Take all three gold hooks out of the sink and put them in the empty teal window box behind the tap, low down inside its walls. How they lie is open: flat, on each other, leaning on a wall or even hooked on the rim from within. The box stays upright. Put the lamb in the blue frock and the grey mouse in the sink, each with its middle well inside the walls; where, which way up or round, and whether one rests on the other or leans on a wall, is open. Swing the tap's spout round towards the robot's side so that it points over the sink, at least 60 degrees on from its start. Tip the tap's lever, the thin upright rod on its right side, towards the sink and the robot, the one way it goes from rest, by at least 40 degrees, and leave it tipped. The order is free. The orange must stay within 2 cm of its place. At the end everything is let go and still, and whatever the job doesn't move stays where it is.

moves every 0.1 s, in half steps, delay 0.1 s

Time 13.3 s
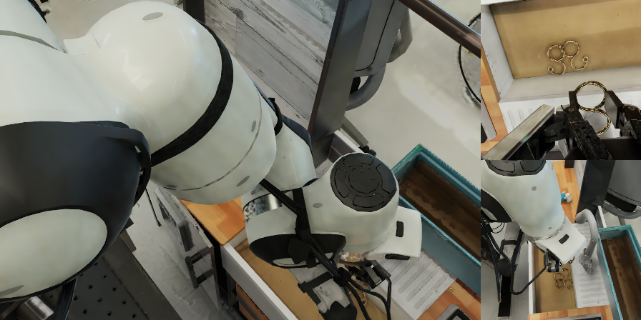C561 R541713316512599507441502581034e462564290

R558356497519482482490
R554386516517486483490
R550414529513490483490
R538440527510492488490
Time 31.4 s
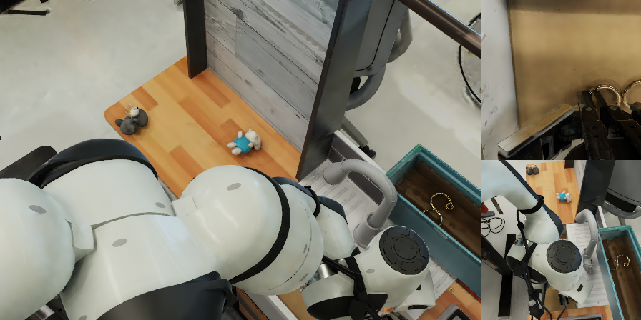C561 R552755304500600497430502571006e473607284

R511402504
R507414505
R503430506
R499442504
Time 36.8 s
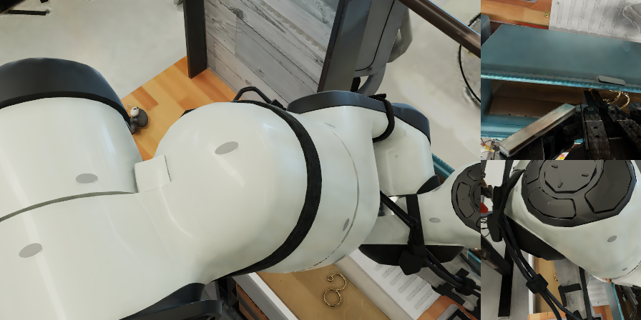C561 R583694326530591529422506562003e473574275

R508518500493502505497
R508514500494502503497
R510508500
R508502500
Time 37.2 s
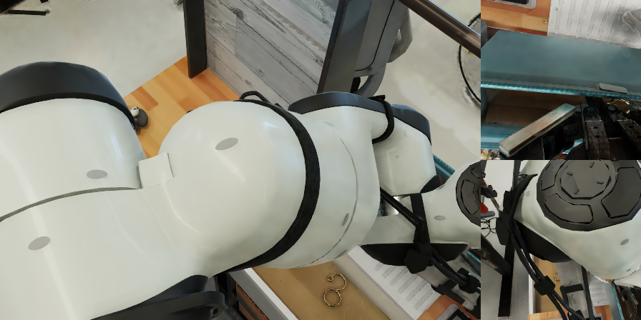C561 R583697326528592527422506562003e474576276

R508500500
R506498501
R506498501
R506498501
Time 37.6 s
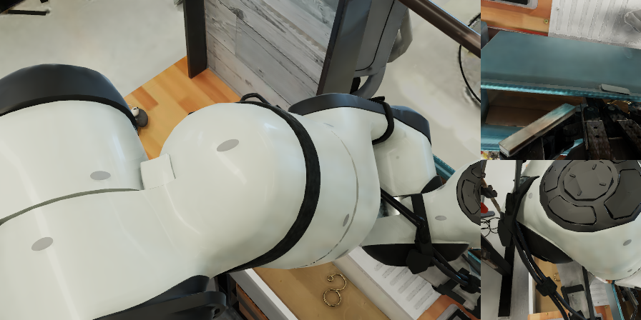C561 R584697326528592526422506562003e474576276

R504500501
hold
hold
hold
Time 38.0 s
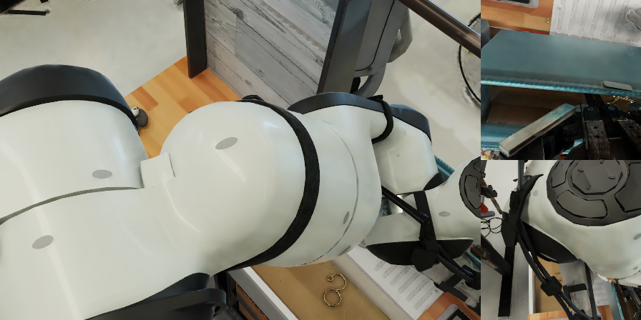C561 R584697326528593525422506562003e474577277

hold
hold
hold
R500498500500500500540
R498498500500500500540
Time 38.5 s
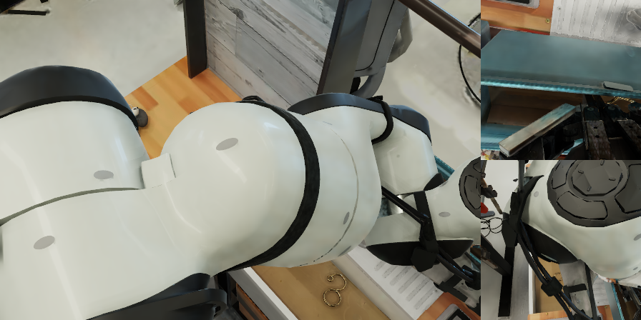C561 R584697326528593525422506562005e474577277

R498498500500500500540
R498500500500500500538
R498500500500500500529
R498500500500500500519
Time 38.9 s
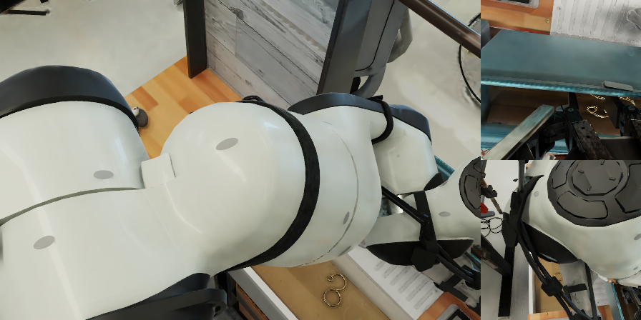C561 R584697326528593525422506562039e474577277

R498500500500500500510
hold
hold
hold
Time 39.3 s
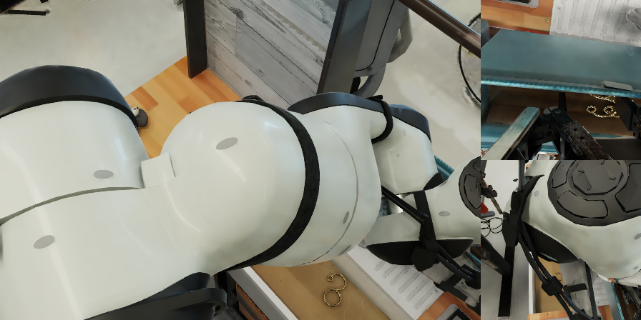C561 R584697326528593525422506562054e474577277

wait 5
R507478507502500498500
R517456513503500495500
R500430510507500493500
R478410502508500490500
R448416481507502495500
R422428462506504501500
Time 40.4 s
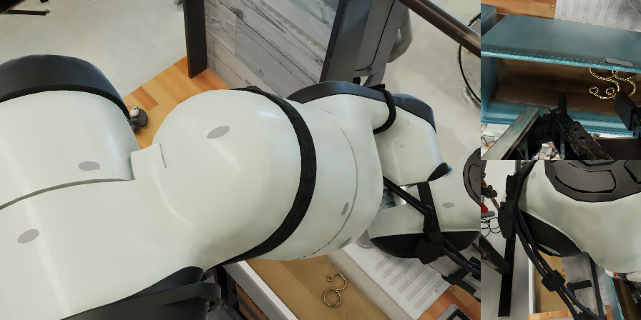C561 R586690327531591527423508563054e473573276

R404440447503506506500
R420456454
R421468448500506508500
R419478440498508511500
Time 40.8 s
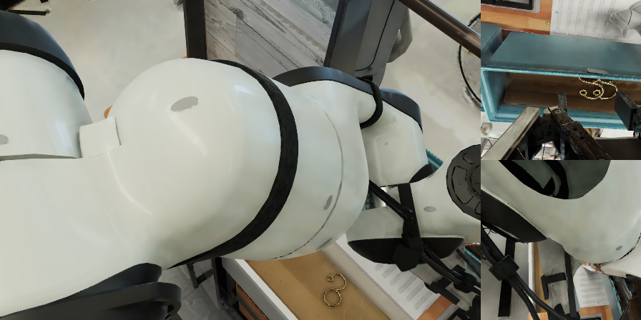C561 R578684321530592526425506565054e469561273

R415486428495512515500
R432486440494510513500
R427502449493510516500
R421518458491508518500
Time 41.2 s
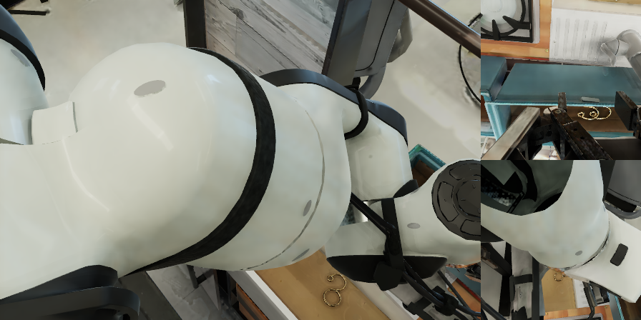C561 R570684313526594522427504568054e466555271

R413534461488508521500
R432524474490506514500
R441534489490502512500
R445546502490500512500
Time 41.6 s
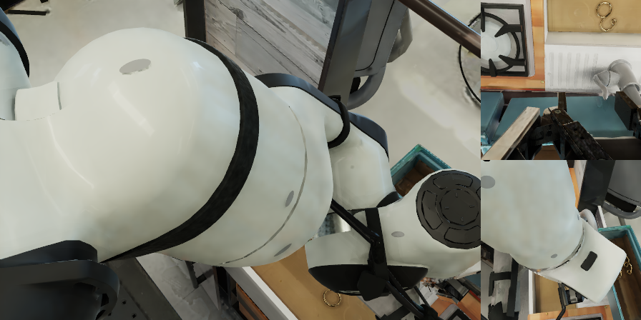C561 R560689307519597516430502572054e464553273

R445562508488498512500
R459556508491498508500
R463566511491498508500
R465574511491498508500
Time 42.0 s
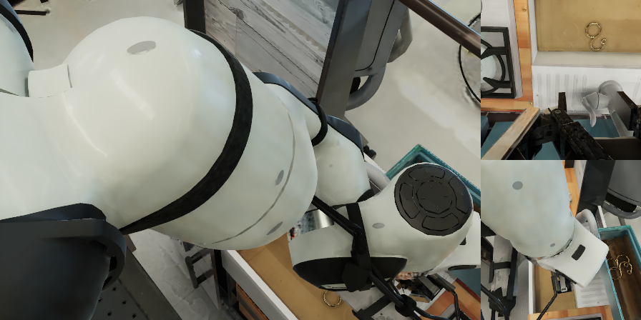C561 R553696308513598512430501571054e463555276

R466582513489498508500
R476566513491500506500
R485572515493500503500
R489576516493498503500
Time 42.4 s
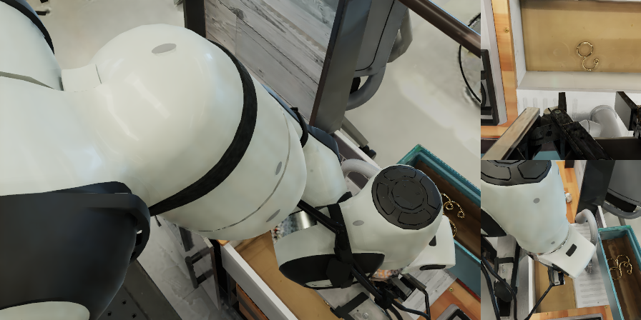C561 R546706309508599507430501571054e465559281

R491588516493498503500
R499570514494498503500
R503576514
R507582513496498501500
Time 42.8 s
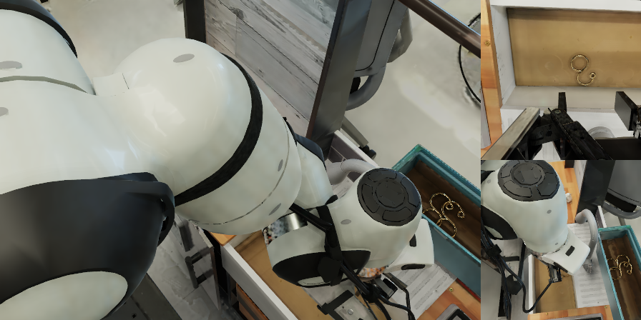C561 R542717311505600503430501571054e466566285

R507580513
R510584512
R513580514
R517574513
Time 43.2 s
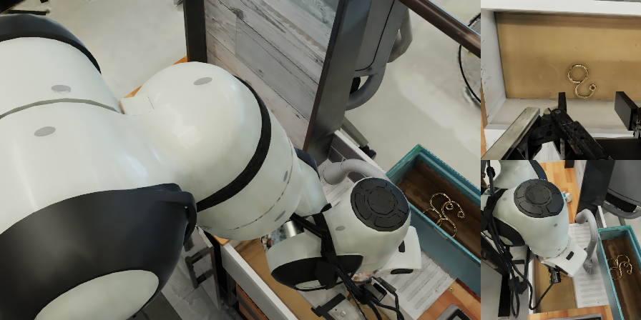C561 R540727311503600501429501571054e468574287

R519564513
R519550513
R519540513
R519534513
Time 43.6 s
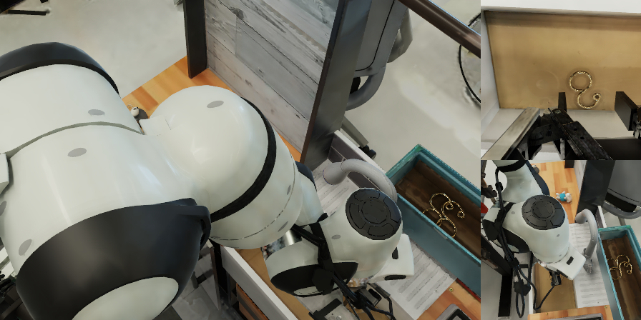C561 R540737311502600500429501570054e470583288

R517530513
R517530513
R514530512
R514530512
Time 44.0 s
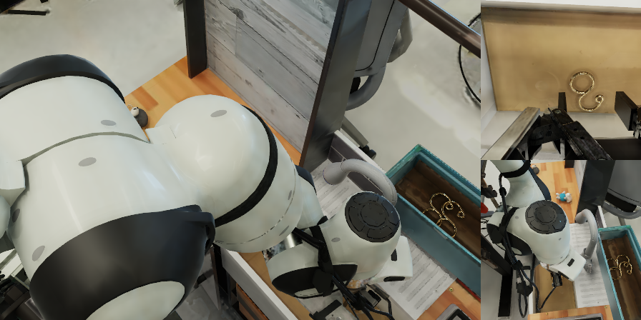C561 R541740312503600500429502570054e471586289

R512528510
R512520510
R512516510
R512510510
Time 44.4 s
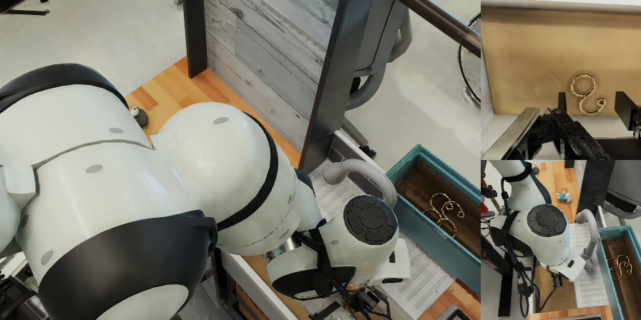C561 R541743312503600500429502570054e471589289

R512508510
R512508510
R510508510
R508508509
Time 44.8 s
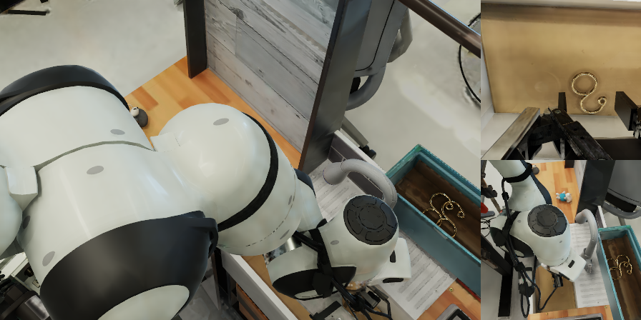C561 R542743312504600500429502570054e471589289

R505508507
R503504506
hold
hold
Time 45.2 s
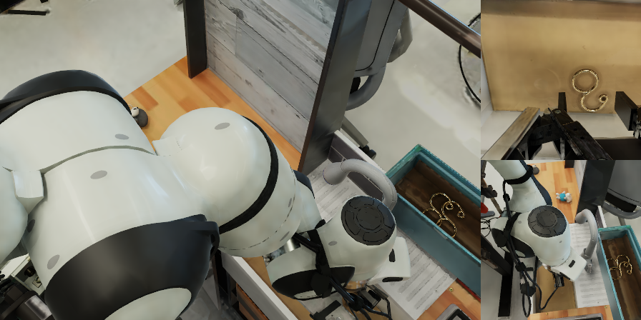C561 R542744313505600501429503570054e471591289

hold
hold
hold
R496498501
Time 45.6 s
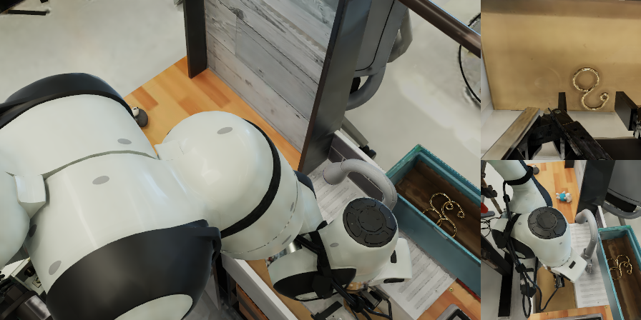C561 R543744313505600502429502571054e471591288

R496498501
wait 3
R498518498
R498536498
R498536498
R500544502
R505546503
R509540504
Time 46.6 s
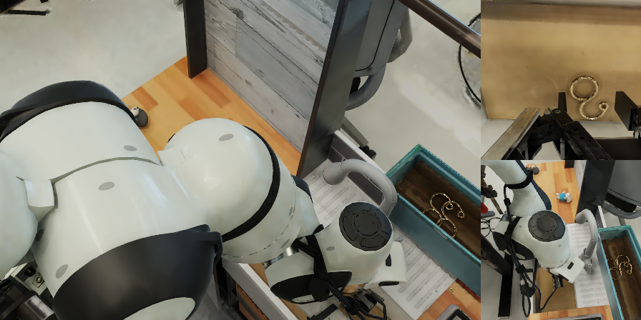C561 R541748313504600501429502570054e472594288

R511538504
R511534504
R511532502
R509530502
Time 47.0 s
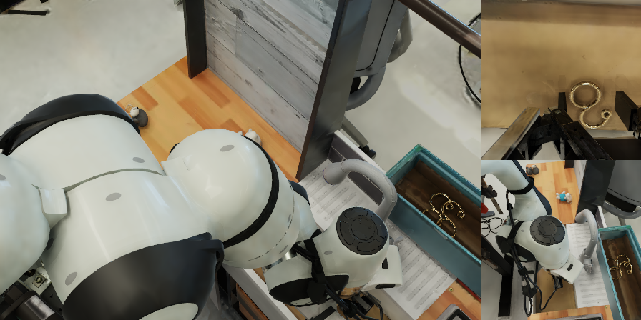C561 R541752313504600501429502570054e472598289

R508528500
R508528500
R509526502
R509520502
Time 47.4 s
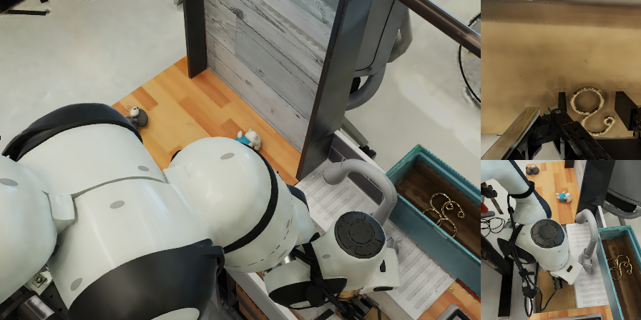C561 R541756312504600501429502570054e472601288

R509514502
R509510502
R509508502
R507506503
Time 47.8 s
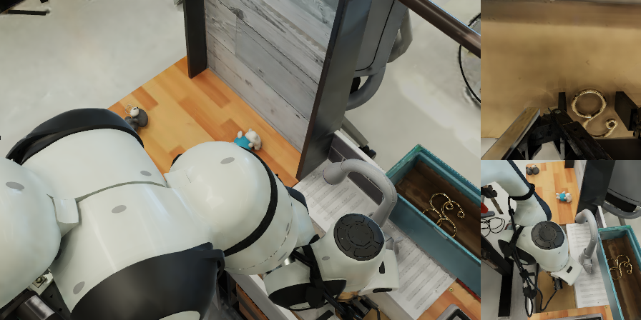C561 R541757312504600501429502570054e472603288

R507506503
R505506503
R504506501
R502504502
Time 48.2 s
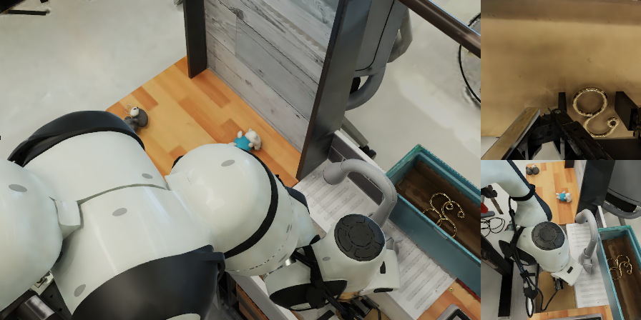C561 R542757313504600502429502570054e472603288

hold
R498504498
R498504498
R498504498
R498504498
R498504498
R498504498
R498504498
R498502498
R498502498498500502460
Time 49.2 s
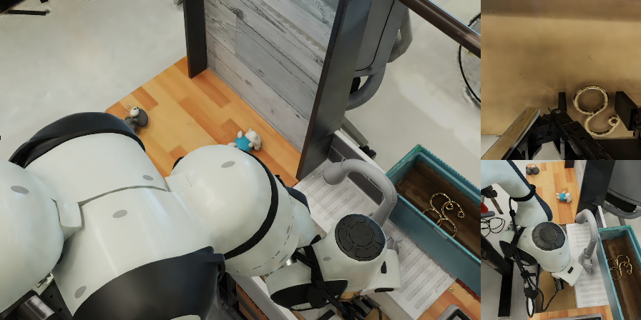C561 R542757313505600502429502570054e472604288

R498502498498500502460
R497504496498500502460
R494506491496500503460
R493506487496500503466
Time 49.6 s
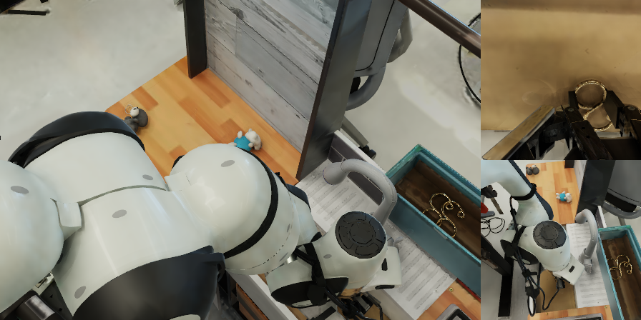C561 R543757315505600503429502571034e472604288

R493506487496500503466
R493506487496500503466
R493506487
R493506487
R493506487
R493506487
R493506487
R493506487
R493506487
R493506487
R493506487
R493506487
R493506487
R493506487
R493506487
R493506487
R493506487
R493506487
R493506487
R486488480
R479468473
R477436474
R474404472
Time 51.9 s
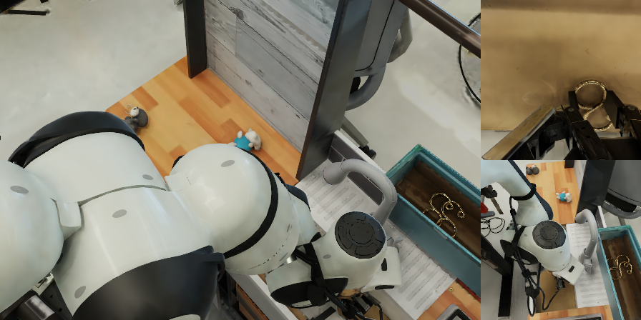C561 R543757314505600503429502571034e472603288

R481360475
R488322480500500502490
R486346482
R485340474502500502490
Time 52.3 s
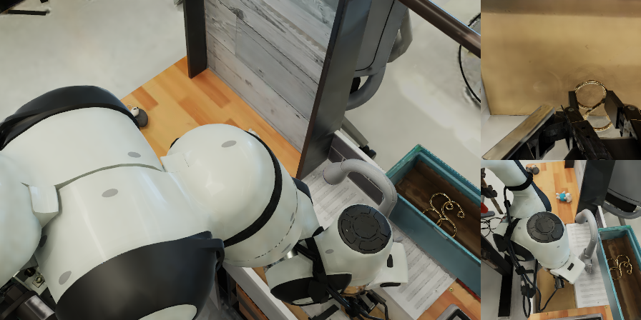C561 R544745313507600503430503572034e472592287

R483338466504500499490
R493326463509500496490
R488358468508498499490
R488352470512500498490
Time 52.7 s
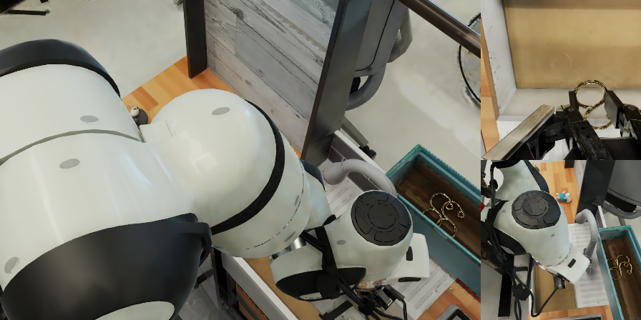C561 R547727310510599505432503573034e471577284

R491346471513500495490
R497334474515500493490
R514328489518500488490
R527330505520500486490
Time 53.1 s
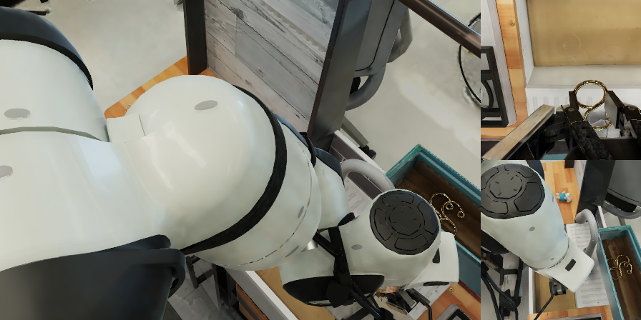C561 R552709307515598511433502574034e469564277

R533360524520500486490
R535390536516498487490
R535418544514498487490
R523446534510498490490
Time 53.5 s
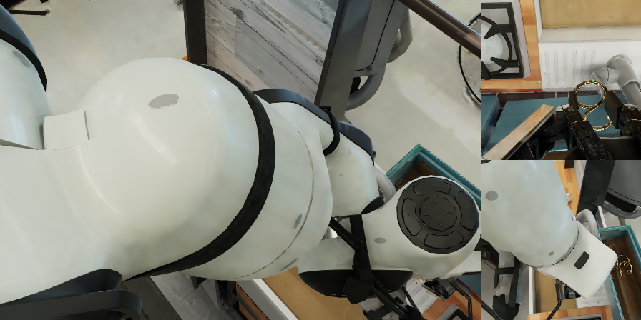C561 R560692310522596519434500575034e466555271

R532452541510496490490
R543454545512496490490
R559450552514496487490
R546462540510498490490
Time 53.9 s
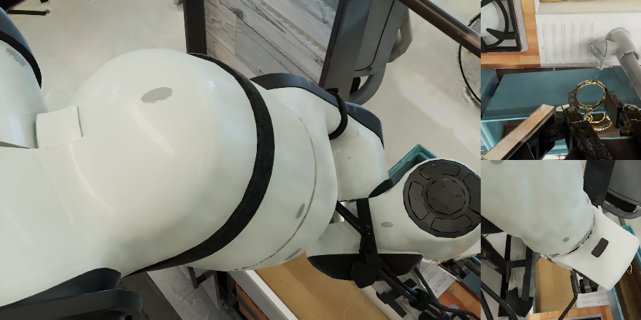C561 R567685317528593524434501575034e466555271

R551470543510498490490
R556476550509498492490
R547480546507496493490
R548494548506496497490
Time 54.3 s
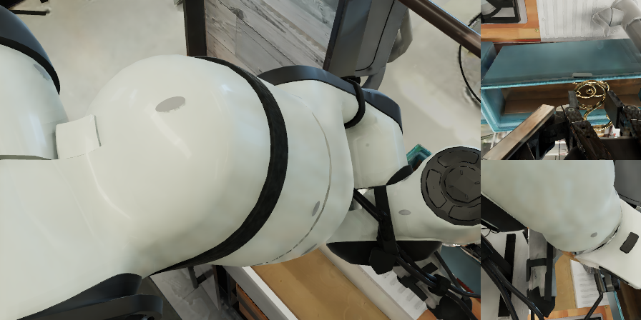C561 R575682323533590528434501575034e468559271

R546506550502496502490
R533522545499496504490
R523530534497498507490
R510538521495498507490
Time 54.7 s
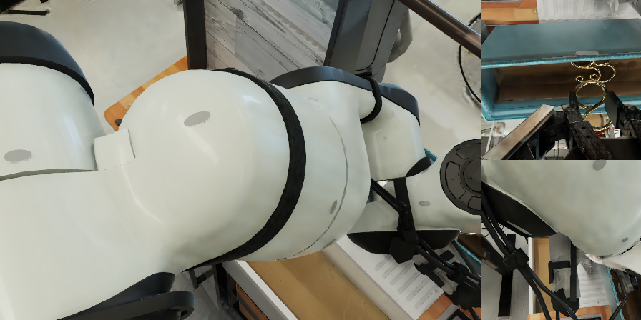C561 R581683327534589530434500575034e470564273

R504538511493498507490
R501522508493498505490
R499516506493498505490
R497512507495498505490
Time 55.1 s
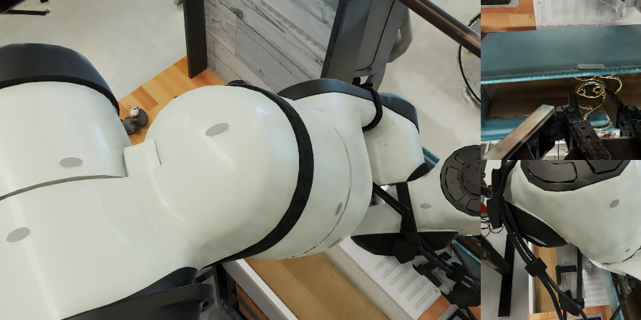C561 R582692329532590528434500575034e472572276

R497510505495498507490
R497504505495498507490
R497502505495498505490
R497500505495498505490
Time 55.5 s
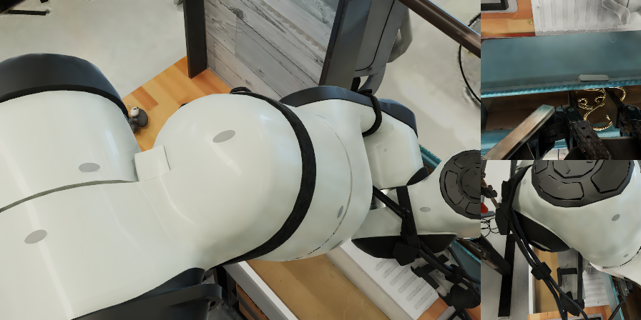C561 R582696329531591528434499575034e473575277

R495502505495496505490
R495502505495496505490
R495502505495498505490
R495498505495498505490
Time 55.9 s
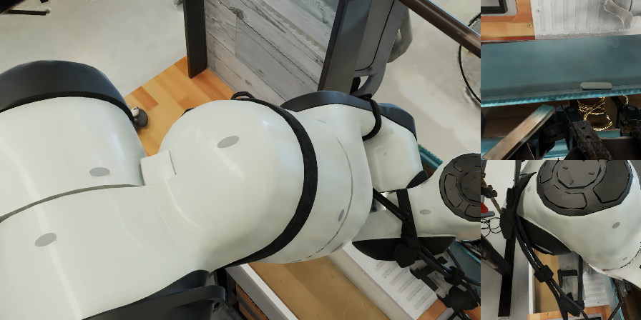C561 R582698329530591527434499575034e474577277

R495492507495498505490
R495488507495496505490
R495486507494496503490
R495486507494498503490
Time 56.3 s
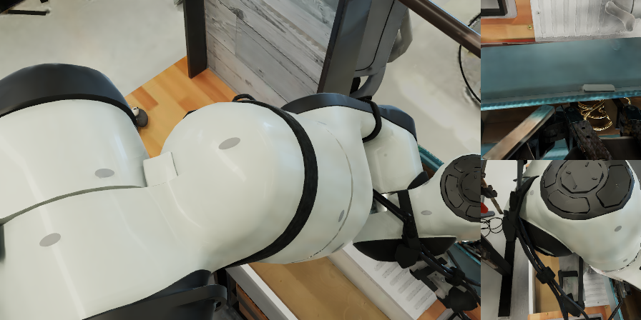C561 R582699329529592527434499575034e474577277

R495486507
R495486507
R495488505
R496488501
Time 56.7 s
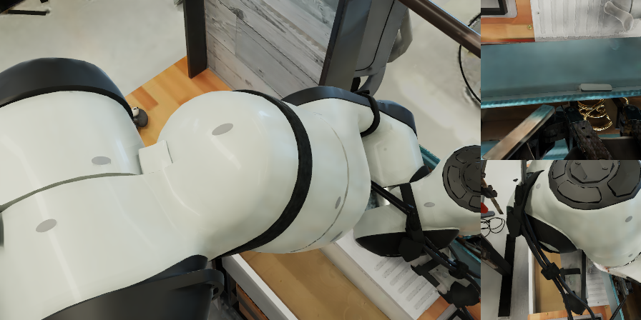C561 R582699329528593525433500574034e473577279

R496490499
R496490499
R496492499
R496494499
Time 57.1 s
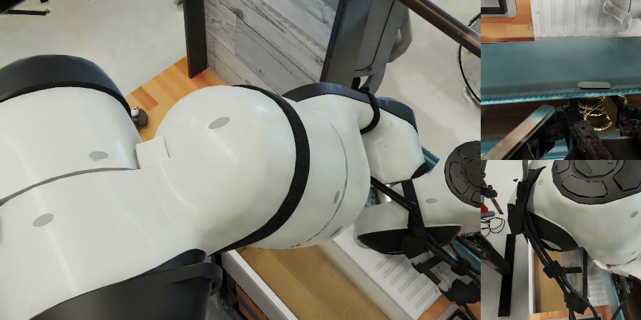C561 R582698330528593525433501574034e473577279

R496496499
R496498499
R496498499
R495500497
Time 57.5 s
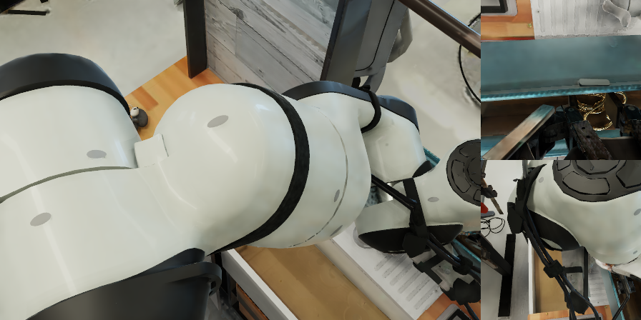C561 R582697330528593525433500574034e473577279

R495500497
R495502497
R496504499
R498504498
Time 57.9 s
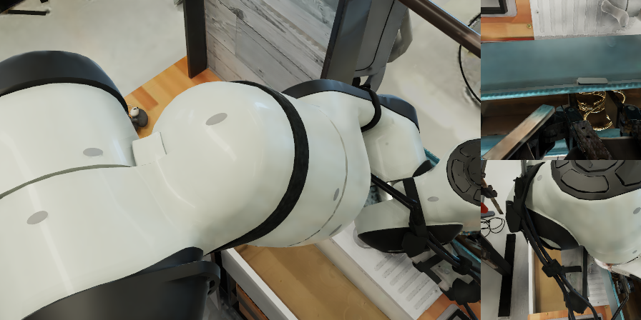C561 R582697330528593525433500575034e473576279

hold
hold
hold
hold
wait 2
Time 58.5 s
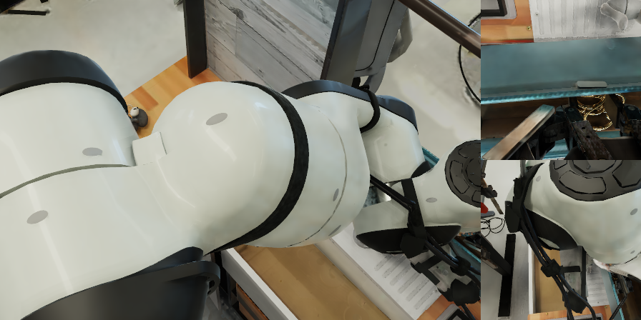C561 R581697329528593525433500575034e473576279

hold
hold
R500500500502498500540
R500500502502498500540
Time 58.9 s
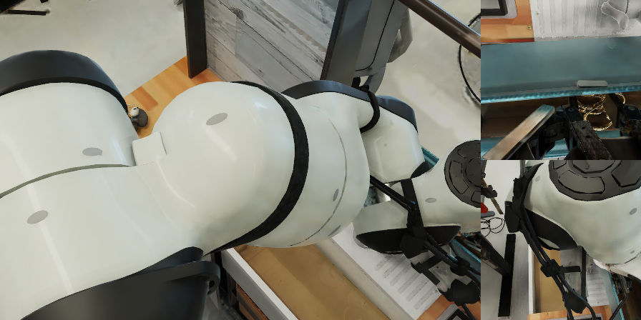C561 R582697329528593525434500575034e473576279

R500500502502498500540
R500500500500498500540
R500502500500500500533
R500502500500500500523
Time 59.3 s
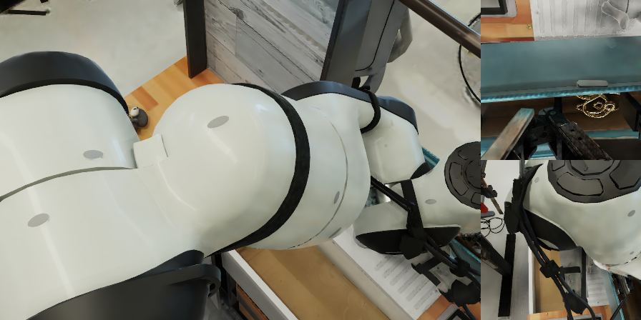C561 R582697329528593525433500574062e473576279

R500502500500500500514
R500500500500500500505
hold
hold
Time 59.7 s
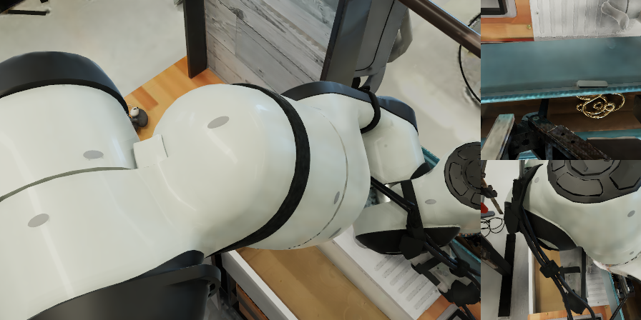C561 R581697329528593525433500574085e473576279

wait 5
R502478502502500498500
R502454502505500495500
R495424497507500493500
R484402491509500492500
R457414467504500497500
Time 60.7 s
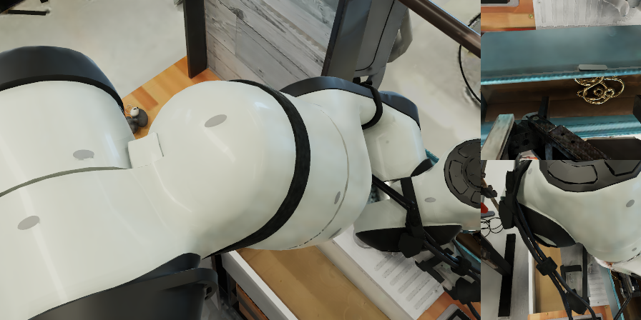C561 R583693330531591527433501574085e472574278

R433436449499500504500
R419458436494500509500
R410476432490500514500
R407486430488500514500
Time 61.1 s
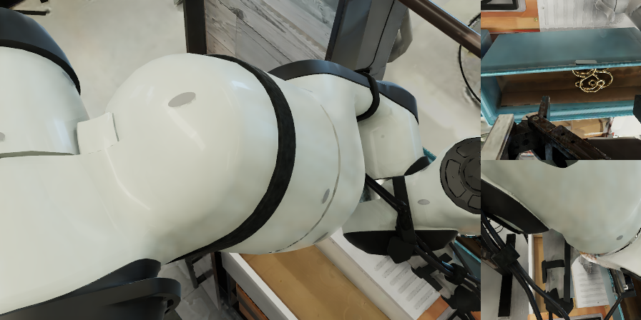C561 R577682324531591528433500574085e468561273

R405492428487500517500
R428494444488500512500
R423498460488500512500
R414502474488500512500
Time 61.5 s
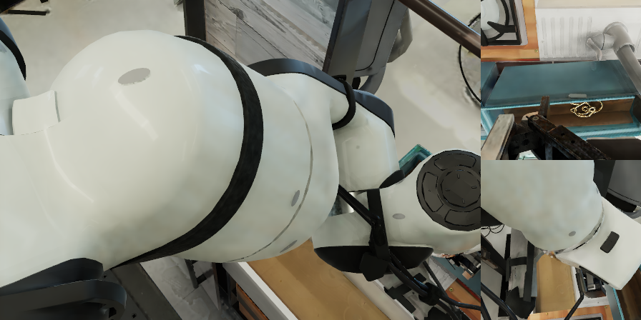C561 R566682316526594524433500574085e464552271

R403506482488500512500
R403508504490502510500
R411510523493504505500
R418510538494504503500
